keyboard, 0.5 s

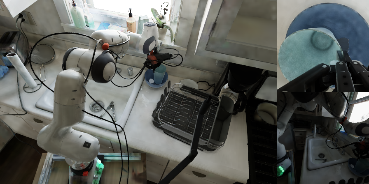R 106 885 861, 13 99 -5, -96 11 -26, 3. Camera 1014, 0 79 61, 100 0 0

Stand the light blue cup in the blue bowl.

> a1 r2 z21
